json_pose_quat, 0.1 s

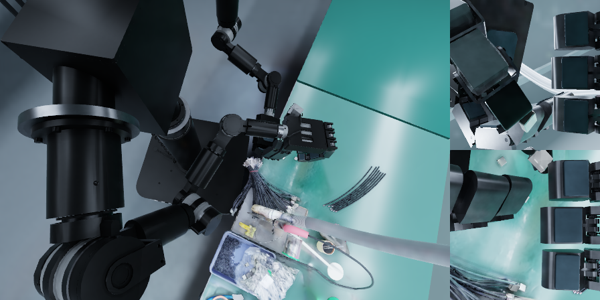R 467 9 197, -13 -1 -99, -85 52 11, 11, tips -111 -71 126, -92 -89 115, -66 -104 116, -44 -123 112. L 457 -5 179, 63 -21 75, -47 -87 15, 25, tips -112 69 129, -97 98 126, -74 117 126, -51 135 118. Base. Camera 254 -320 920, -6 31 -95, 98 19 0
{"right": {"position": [0.467, 0.009, 0.197], "rotation": [0.060, 0.489, -0.870, -0.028], "gripper": 0.011, "thumb": [-0.111, -0.071, 0.126], "index": [-0.092, -0.089, 0.115], "middle": [-0.066, -0.104, 0.116], "ring": [-0.044, -0.123, 0.112]}, "left": {"position": [0.457, -0.005, 0.179], "rotation": [0.257, 0.354, -0.017, 0.899], "gripper": 0.025, "thumb": [-0.112, 0.069, 0.129], "index": [-0.097, 0.098, 0.126], "middle": [-0.074, 0.117, 0.126], "ring": [-0.051, 0.135, 0.118]}, "base": [0.000, 0.000, 0.000]}

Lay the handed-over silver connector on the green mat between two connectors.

{"right": {"thumb": [-0.110, -0.071, 0.126]}, "left": {"position": [0.457, -0.007, 0.187], "gripper": 0.024, "thumb": [-0.112, 0.068, 0.129], "index": [-0.096, 0.097, 0.125], "ring": [-0.050, 0.134, 0.118]}}
